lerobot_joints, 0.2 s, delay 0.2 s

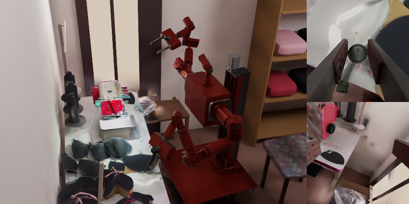R joints 139 33 -46 -105 126 98 18, 233 -477 329, 94 2 -35, 13 -95 30, 94. L joints 9 80 -59 -90 -31 131 -47, 580 402 65, 52 12 -84, 23 -97 0, 25. Torso joints 390. Base. Head -11 31. Camera 1097 1868 1521, -28 -78 -55, -94 34 0
{"right_j1.pos": 138.6, "right_j2.pos": 33.0, "right_j3.pos": -45.6, "right_j4.pos": -105.4, "right_j5.pos": 126.1, "right_j6.pos": 98.0, "right_j7.pos": 17.9, "right_grip.pos": 100, "left_j1.pos": 8.6, "left_j2.pos": 80.1, "left_j3.pos": -58.5, "left_j4.pos": -90.2, "left_j5.pos": -30.7, "left_j6.pos": 130.8, "left_j7.pos": -46.8, "left_grip.pos": 27, "t1.pos": 389.8, "forward.pos": 0.0, "left.pos": 0.0, "turn_left.pos": 0.0, "pan.pos": -11.4, "tilt.pos": 31.4}

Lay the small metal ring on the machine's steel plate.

{"right_j1.pos": 138.6, "right_j2.pos": 33.0, "right_j3.pos": -45.6, "right_j4.pos": -105.4, "right_j5.pos": 126.1, "right_j6.pos": 97.9, "right_j7.pos": 17.9, "right_grip.pos": 100, "left_j1.pos": 0.3, "left_j2.pos": 87.8, "left_j3.pos": -58.7, "left_j4.pos": -84.5, "left_j5.pos": -37.2, "left_j6.pos": 130.1, "left_j7.pos": -42.1, "left_grip.pos": 14, "t1.pos": 389.8, "forward.pos": 0.0, "left.pos": 0.0, "turn_left.pos": 0.0, "pan.pos": -11.3, "tilt.pos": 31.3}
